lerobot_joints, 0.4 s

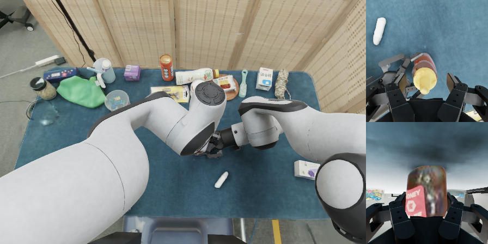R joints -30 37 25 -126 54 118 -18, 449 -100 51, -18 89 -41, -98 -19 0, 58. L joints -29 12 -8 -124 3 135 113, 442 -90 161, -1 1 -100, 29 96 0, 66. Camera 216 -37 864, 39 1 -92, 3 -100 0
{"right_j1.pos": -30.4, "right_j2.pos": 36.7, "right_j3.pos": 24.9, "right_j4.pos": -126.4, "right_j5.pos": 53.8, "right_j6.pos": 118.0, "right_j7.pos": -18.1, "right_grip.pos": 68, "left_j1.pos": -29.1, "left_j2.pos": 12.5, "left_j3.pos": -8.4, "left_j4.pos": -123.8, "left_j5.pos": 2.6, "left_j6.pos": 135.1, "left_j7.pos": 112.6, "left_grip.pos": 77}

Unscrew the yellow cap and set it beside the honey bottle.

{"right_j1.pos": -30.4, "right_j2.pos": 36.7, "right_j3.pos": 25.0, "right_j4.pos": -126.5, "right_j5.pos": 53.8, "right_j6.pos": 118.1, "right_j7.pos": -18.1, "right_grip.pos": 22, "left_j1.pos": -29.2, "left_j2.pos": 13.9, "left_j3.pos": -8.4, "left_j4.pos": -123.1, "left_j5.pos": 2.8, "left_j6.pos": 136.6, "left_j7.pos": 112.2, "left_grip.pos": 78}
